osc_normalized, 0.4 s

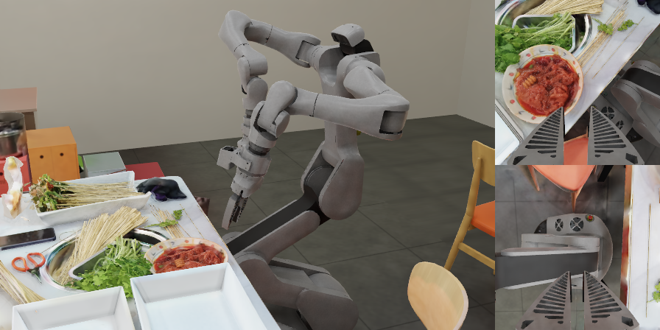R 63 34 117, 0 0 -100, 100 5 0, 21. L 223 318 136, 25 -24 -94, -71 -71 0, 44. Base. Camera 605 1710 831, -28 -90 -34, -96 30 0

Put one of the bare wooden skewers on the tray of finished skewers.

[0.000, 0.000, 0.000, 0.000, 0.000, 0.000, 0.65, 0.000, 0.000, 0.000, 0.000, 0.000, 0.000, 0.26, 0.127, 0.023, 0.000]
